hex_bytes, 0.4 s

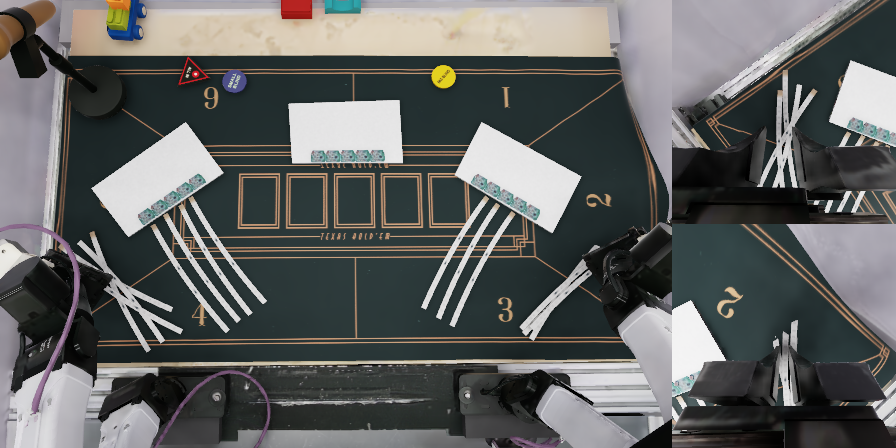R 508 793 41, 53 76 38, 58 1 -82, 14. L -439 756 -8, -54 75 38, 56 -1 83, 39. Camera 813, 1 99 12, 100 -1 0

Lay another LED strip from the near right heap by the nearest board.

8058087FA7F27F7809FFF77D7DC86D84378980DB3B
